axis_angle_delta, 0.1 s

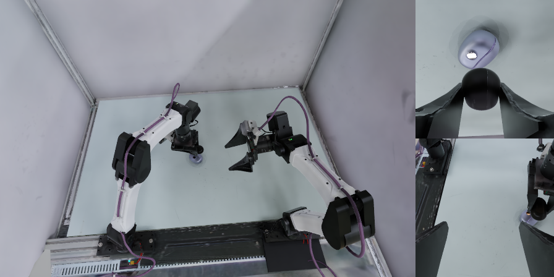R 216 -90 239, -4 98 -18, 100 4 -1, 85. L 352 36 79, -1 -1 -100, 99 -15 0, 40. Camera -186 2 956, 56 -3 -83, -7 -100 -2

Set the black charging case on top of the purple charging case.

right position: 0.0 0.0 0.0; rotation: -0.25 0.97 -0.01 0.1; gripper: 8.5
left position: -0.4 0.4 0.0; rotation: 0.69 0.68 0.24 0.9; gripper: 0.0
